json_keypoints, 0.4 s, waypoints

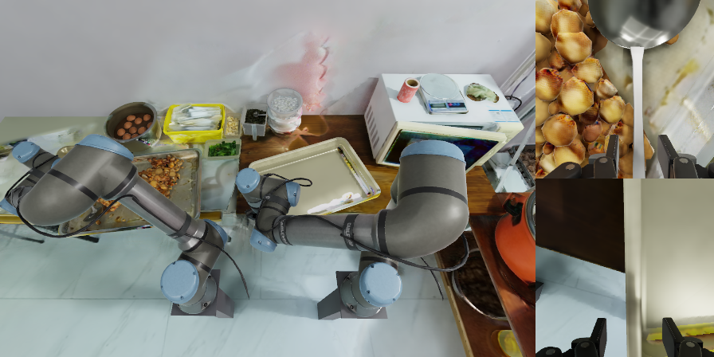R 279 41 74, 7 -19 -98, 34 -92 20, 50. L 390 865 45, 0 0 -100, -65 76 0, 36. Camera -142 21 1046, 52 2 -85, 2 -100 -1
{"right": {"points": [270.5, 64.3, 191.2, 266.8, 73.5, 66.5, 291.1, 9.1, 80.9]}, "left": {"points": [390.7, 864.5, 164.6, 372.1, 886.3, 44.8, 408.5, 843.4, 44.5]}}

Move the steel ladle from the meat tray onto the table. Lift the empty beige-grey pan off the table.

{"right": {"points": [270.2, 59.3, 168.2, 266.4, 68.2, 43.6, 290.7, 3.7, 58.1]}, "left": {"points": [388.7, 864.4, 140.0, 370.1, 886.2, 20.1, 406.5, 843.2, 19.9]}}
